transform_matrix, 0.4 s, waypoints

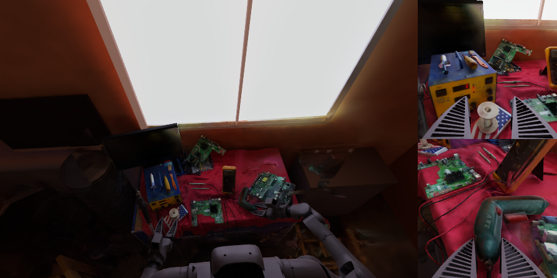R 405 -210 29, 35 62 -70, 87 -50 0, 37. L 321 286 172, 91 -15 -37, -17 -99 0, 69. Camera -58 60 1324, 63 -1 -78, -6 -100 -3
right matrix: 0.351 0.867 0.353 0.405 0.606 -0.498 0.620 -0.210 0.714 -0.004 -0.700 0.029; gripper: 0.037
left matrix: 0.370 -0.166 0.914 0.321 -0.061 -0.986 -0.155 0.286 0.927 0.002 -0.374 0.172; gripper: 0.069

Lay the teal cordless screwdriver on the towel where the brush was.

right matrix: 0.352 0.867 0.354 0.406 0.606 -0.499 0.620 -0.210 0.714 -0.004 -0.700 0.028; gripper: 0.052
left matrix: 0.369 -0.167 0.914 0.321 -0.061 -0.986 -0.155 0.286 0.928 0.002 -0.374 0.171; gripper: 0.070
